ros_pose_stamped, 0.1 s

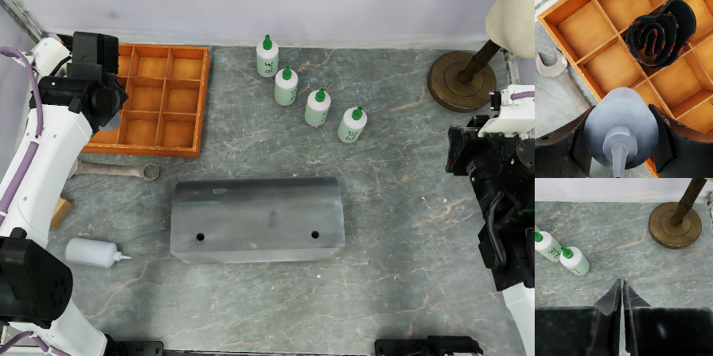R 378 -310 263, 93 -1 -36, -1 -100 1, 0. L 473 334 158, 43 52 -74, 79 -61 3, 51. Camera 116 2 866, 29 0 -96, -1 -100 0
right_pose: {position: {x: 0.3781, y: -0.3097, z: 0.2626}, orientation: {x: 0.825, y: -0.003, z: 0.565, w: 0.005}}
right_gripper: {position: 0.0000}
left_pose: {position: {x: 0.4733, y: 0.3337, z: 0.1576}, orientation: {x: -0.833, y: -0.418, z: -0.331, w: 0.148}}
left_gripper: {position: 0.0506}

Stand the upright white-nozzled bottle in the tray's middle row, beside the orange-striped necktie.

right_pose: {position: {x: 0.3781, y: -0.3096, z: 0.2628}, orientation: {x: 0.825, y: -0.003, z: 0.565, w: 0.005}}
left_pose: {position: {x: 0.5138, y: 0.3121, z: 0.1729}, orientation: {x: -0.847, y: -0.377, z: -0.349, w: 0.136}}
left_gripper: {position: 0.0103}
